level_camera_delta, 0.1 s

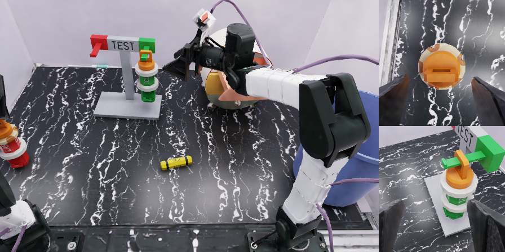R -20 431 666, -93 2 37, 37 1 93, 70. L -468 507 495, -14 75 64, 98 0 21, 70. Camera 708, 4 72 69, 100 -6 0

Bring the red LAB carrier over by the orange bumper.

R500500500500500500501 L499517508500499499499
